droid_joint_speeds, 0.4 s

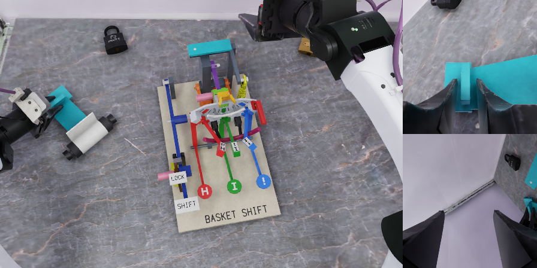R joints 20 110 114 -35 -1 103, 517 -72 340, 79 33 -51, -55 4 -83, 60. L joints 23 122 53 41 59 48, 470 365 47, 76 -61 -24, -65 -65 -39, 22. Camera 5 6 868, 42 1 -91, 0 -100 -1

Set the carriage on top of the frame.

[0.00, 0.00, 0.00, 0.00, 0.00, 0.00, 0.32, 0.00, 0.00, 0.00, 0.00, 0.00, 0.00, 0.75]
